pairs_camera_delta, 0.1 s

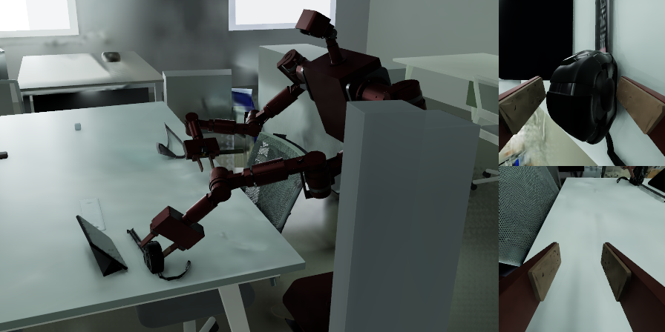R -175 6 2198, 29 77 -56, -94 11 -32, 40. L -285 248 1595, -72 61 31, 66 50 56, 73. Camera 844, 0 -94 -34

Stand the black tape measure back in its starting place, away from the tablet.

R: position x=+0 y=+0 z=+0 | L: position x=+0 y=+0 z=+0 rotation rx=+0.1 ry=+0.1 rz=-0.2 grip=+1
